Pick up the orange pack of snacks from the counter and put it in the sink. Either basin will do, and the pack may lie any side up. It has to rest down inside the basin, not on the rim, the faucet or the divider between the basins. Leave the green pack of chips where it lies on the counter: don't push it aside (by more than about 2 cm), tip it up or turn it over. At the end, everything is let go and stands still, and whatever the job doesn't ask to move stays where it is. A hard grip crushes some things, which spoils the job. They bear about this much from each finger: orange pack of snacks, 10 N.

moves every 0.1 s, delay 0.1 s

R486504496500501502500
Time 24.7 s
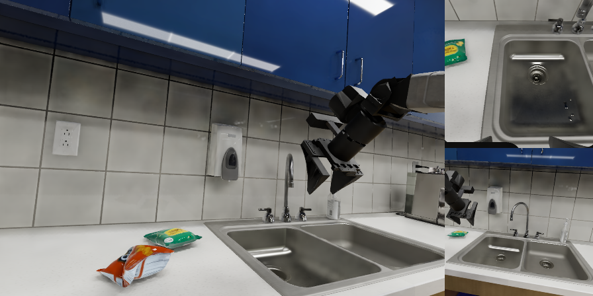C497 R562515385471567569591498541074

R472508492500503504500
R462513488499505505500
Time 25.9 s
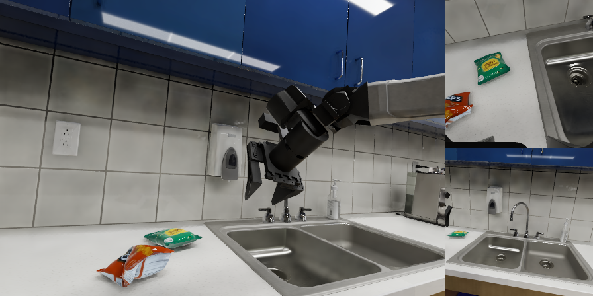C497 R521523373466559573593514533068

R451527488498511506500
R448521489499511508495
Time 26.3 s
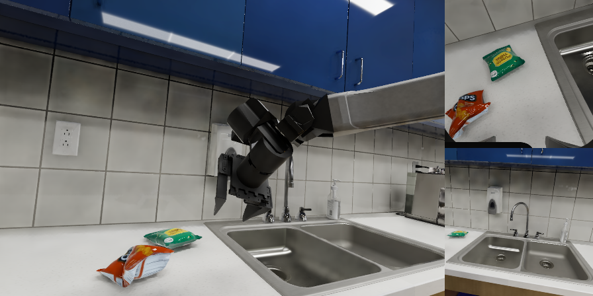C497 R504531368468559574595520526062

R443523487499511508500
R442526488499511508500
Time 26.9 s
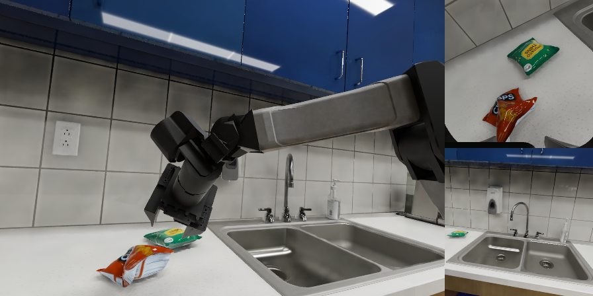C497 R476538361468554577593533516062

R461537499500509505500
R471533500500507504500
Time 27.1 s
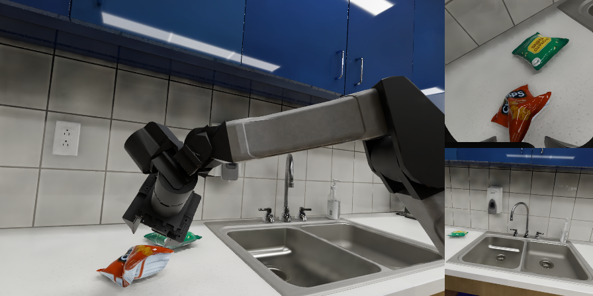C497 R466544361469553579592537511062

R477530500500506502500
R483523500500504501500
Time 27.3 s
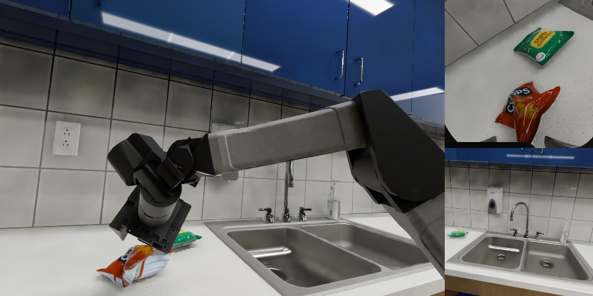C497 R461547361470552580591540508062

R489519499
R496518498
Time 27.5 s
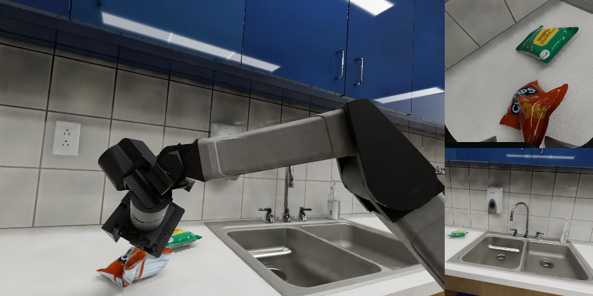C497 R458548361470551581590542507062

R498518498
R499519497499501497500
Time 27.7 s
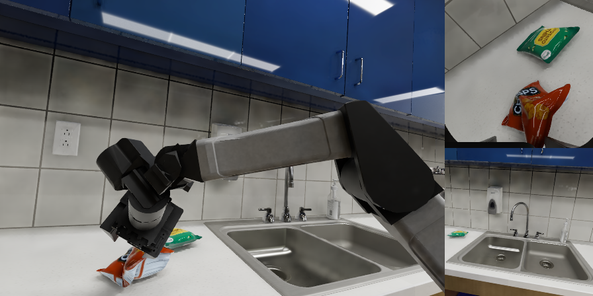C497 R457548361470551581590543506062

R500520497499501497500
R500520497499501496500
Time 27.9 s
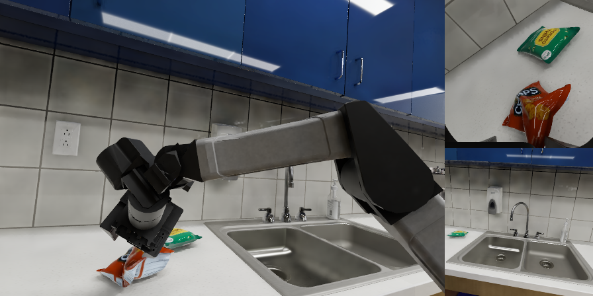C497 R457548361470551581590543506062

R500520497499500496500
R500517497500500496500
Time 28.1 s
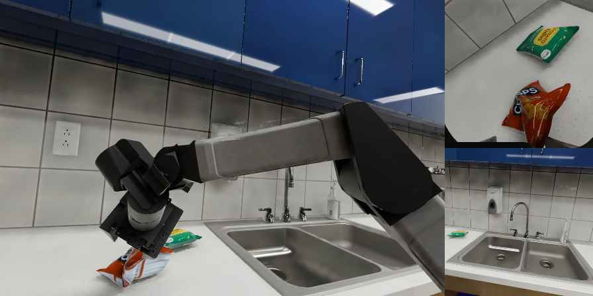C497 R457549361471551581590543505062

R500511497
R501505498
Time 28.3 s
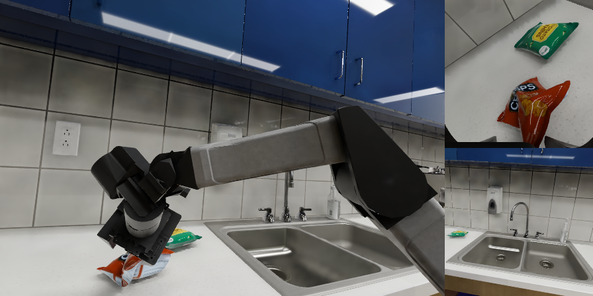C497 R457552361472552581591541505062

R501502500
R502501501
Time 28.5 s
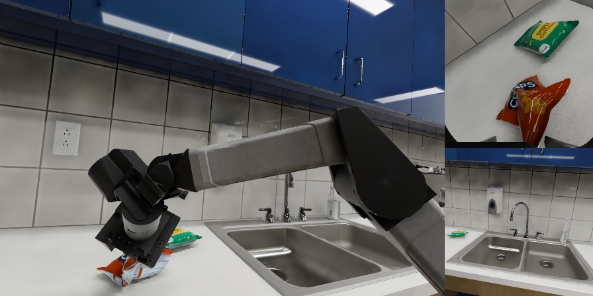C497 R457553360472552581591541506062

R502501501
R502501501
R502501501
R501501501
R501502500
R501501500
R501501500
R502502501
R501501500
R501501500
hold
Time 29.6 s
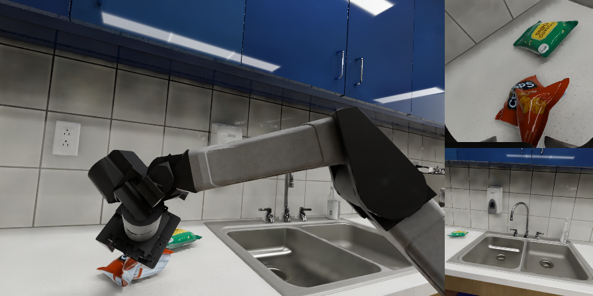C497 R457553360472552581591540505062

hold
R501507501500504501500
R502513501500507502500
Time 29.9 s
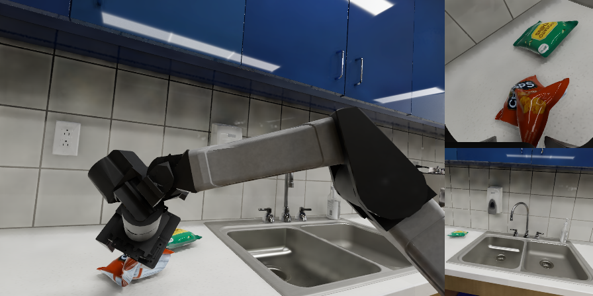C497 R457553360472552581591540505062

R502518501501509502500
R501519500501508502500
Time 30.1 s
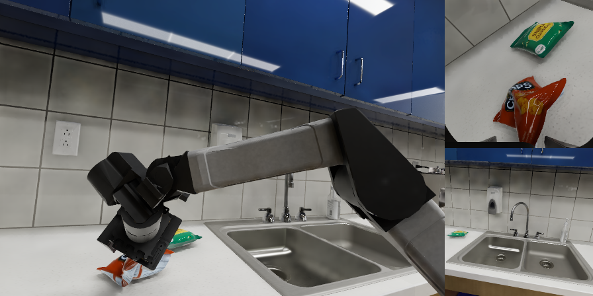C497 R458553361474551582591541503062

R498515501500506502495
R496509503500503503495
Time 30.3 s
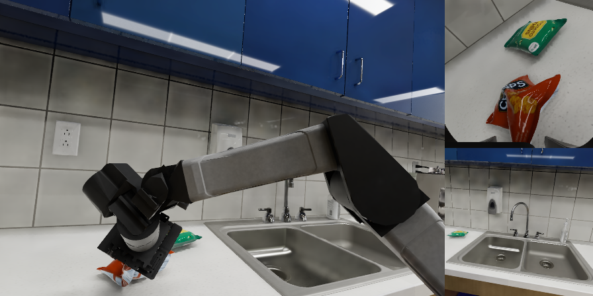C497 R459557362478551583591541499062

R495505505500502503495
R494503506500501503495
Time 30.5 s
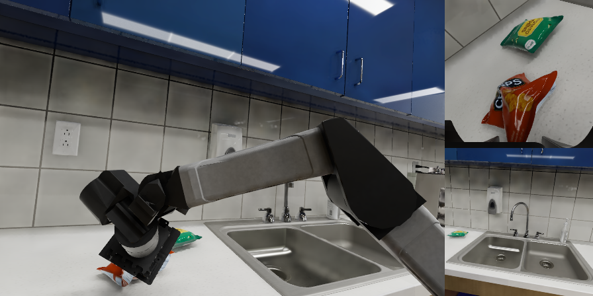C497 R459560362480551583592540497055

R495504507500501502495
R494505506500501502495
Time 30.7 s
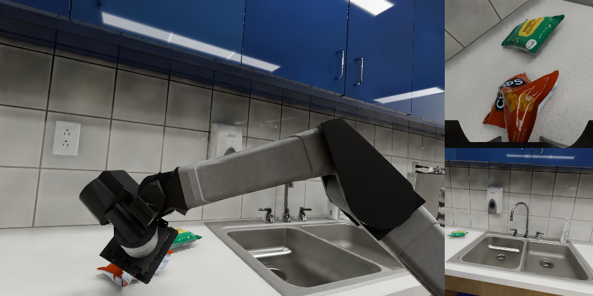C497 R458560362479551584591541497049

R495503505500500502495
R495499505500500502495
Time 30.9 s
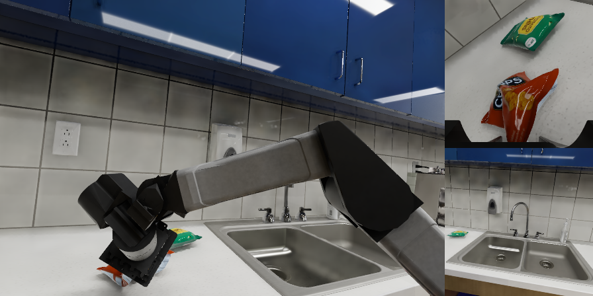C497 R458561362480551583591541497044

R496497504500500502495
R497498504500500501495
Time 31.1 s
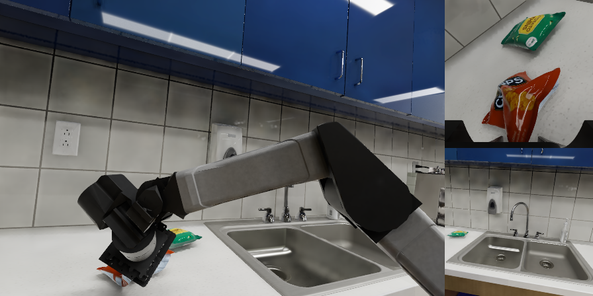C497 R458561362479551584591542497040

R497498504500500501495
R497498503500500501495
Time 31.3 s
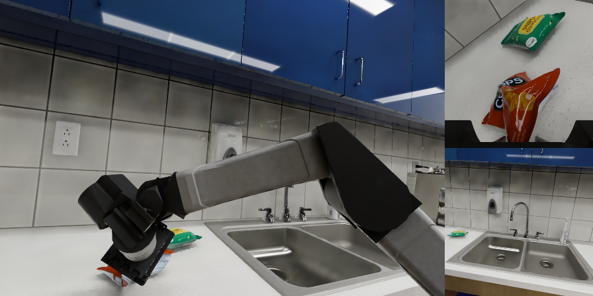C497 R458561362479551584591542497036

R497498502500500501495
R497497501500500501495
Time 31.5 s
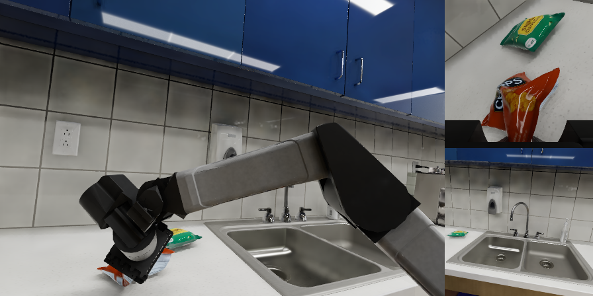C497 R458561363480551584591542497030

R497497500500500501495
R498498500500500501496
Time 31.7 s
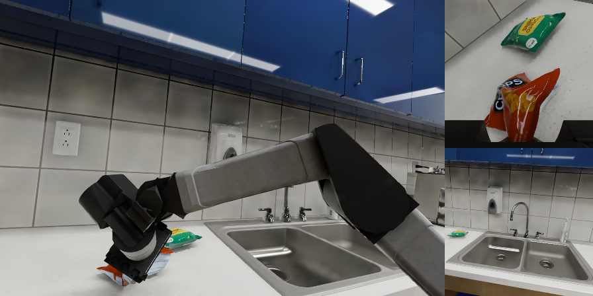C497 R457561363480551584591542497025

hold
R500499499
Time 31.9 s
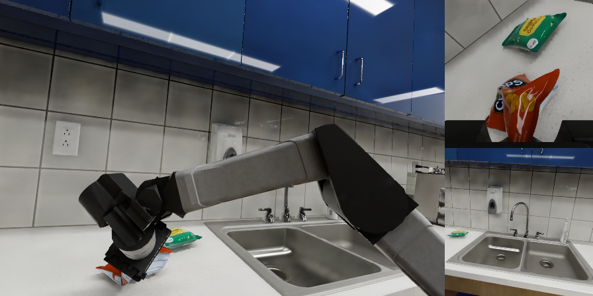C497 R457561363479550584590543497023

hold
hold
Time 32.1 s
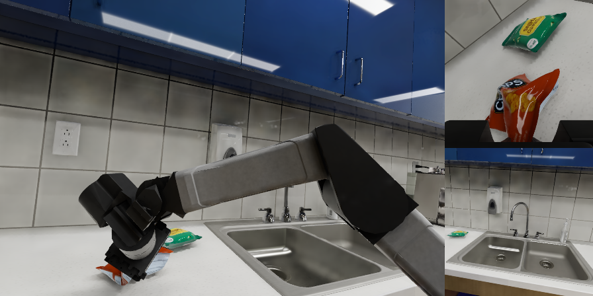C497 R457561363479550584590543497022

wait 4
R500499499500500500495
R500499500500500500495
R500499500500500500495
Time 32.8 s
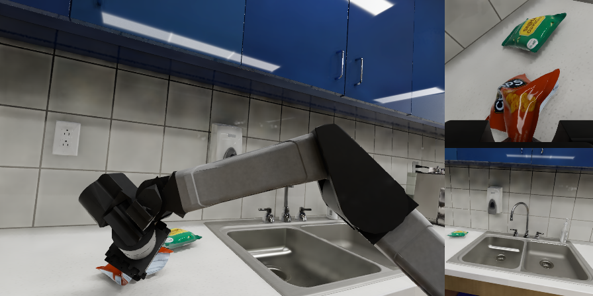C497 R457561363479550584591542497022

R500499500500500500508
hold
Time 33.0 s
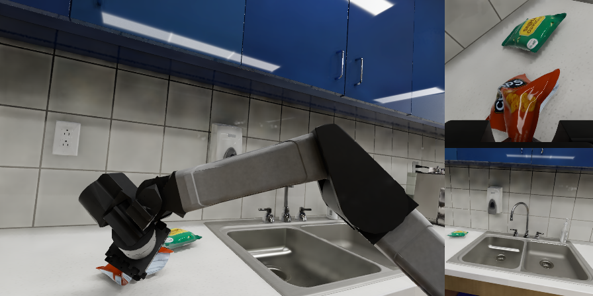C497 R457561363479551584591542497021

hold
R501489500
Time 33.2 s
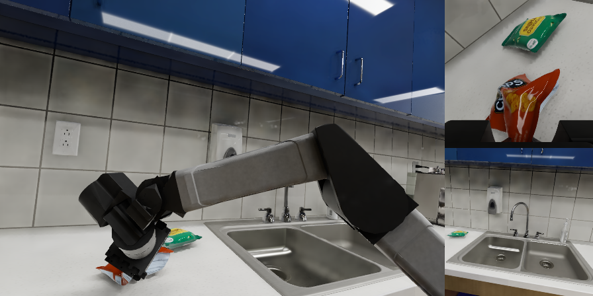C497 R457561363479551584591542497021

R503478500
R508466501
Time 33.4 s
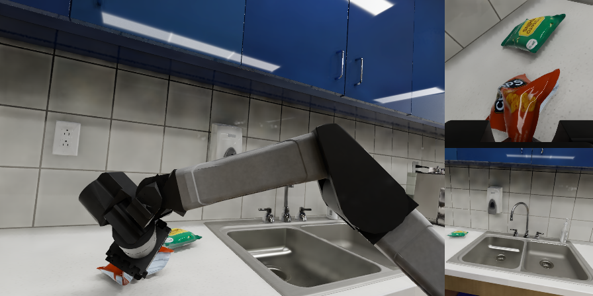C497 R458560363480551584591541497021

R513456502
R526449505501500504500
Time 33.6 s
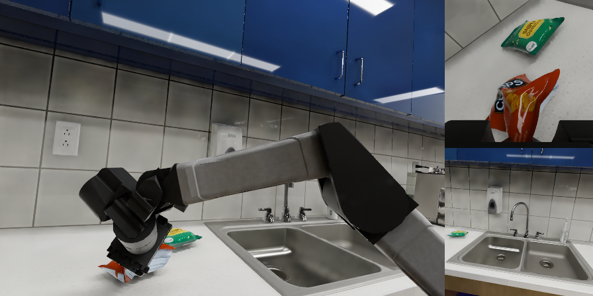C497 R459559363481552583592539496021

R535439508502500506500
R530449507502500505500
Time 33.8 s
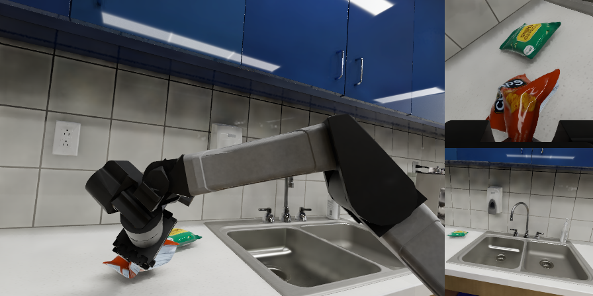C497 R462554363481553583592539496021

R519468505501500503500
R509489500
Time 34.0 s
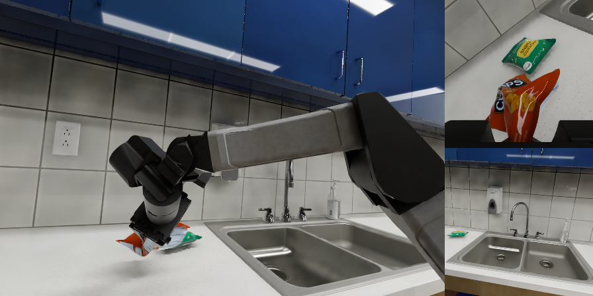C497 R466544365479550584590543496021

R507502498
R507501498
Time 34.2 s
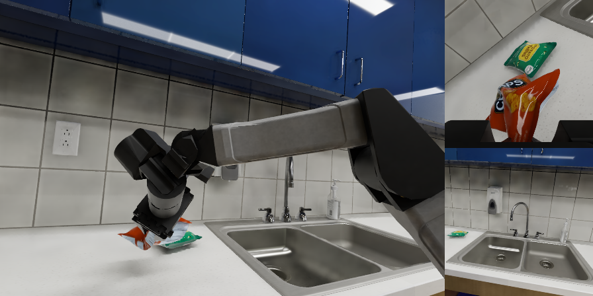C497 R466543365479550584590544496021

R507501498
R505496499
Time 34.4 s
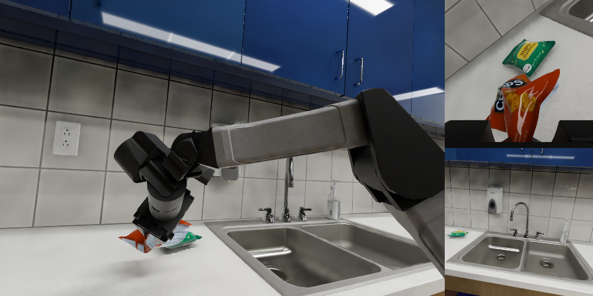C497 R467545365480551583591542496021

R503491500
R502489500
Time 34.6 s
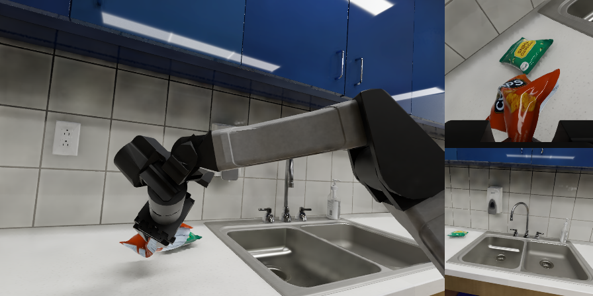C497 R468546365480552583591541496021

R501491500
R500496501
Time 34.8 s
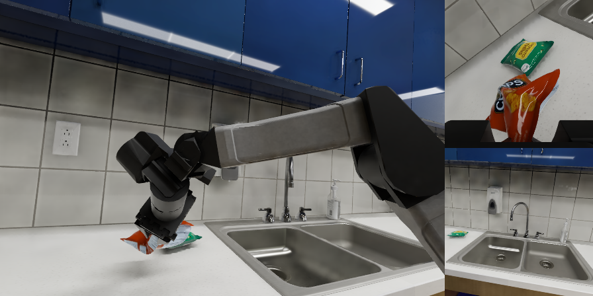C497 R468544364479551583591542497021

hold
R500503501
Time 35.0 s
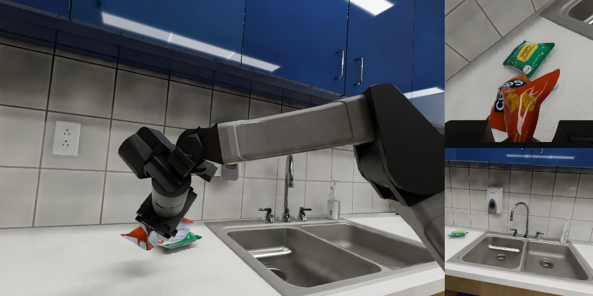C497 R468542364479551583590543497021

R500503501
R500503501
R500503501
R500503501
R500503500
R500503500
R500503500
R500503501
R500503501
R500503500
R500503500
R500503500
R515504509501498499500
R529506518501496498500
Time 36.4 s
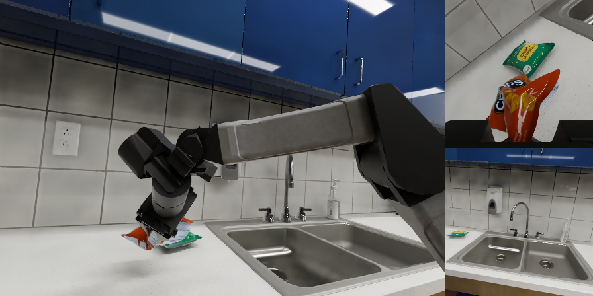C497 R468543365478550584590544497021

R546502524500491496500
R548487527500487498500
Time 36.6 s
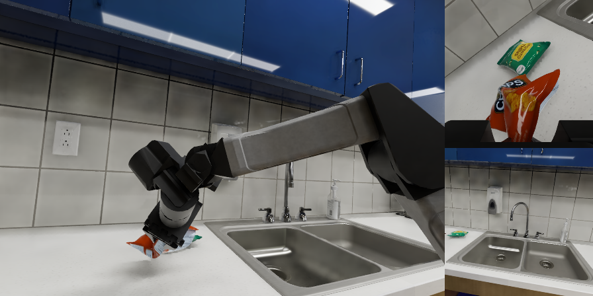C497 R473548368478551583591542498021

R547479524501483500500
R544481520500480499500
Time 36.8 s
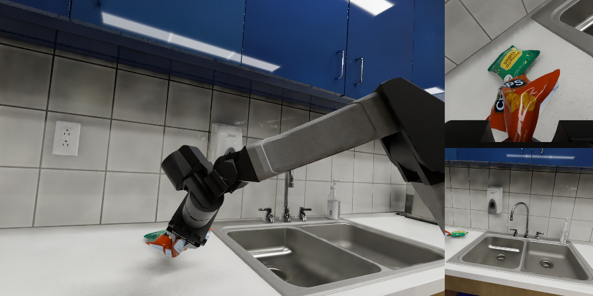C497 R482548375475550583590543501021

R543490517499477497500
R542495517499476497500
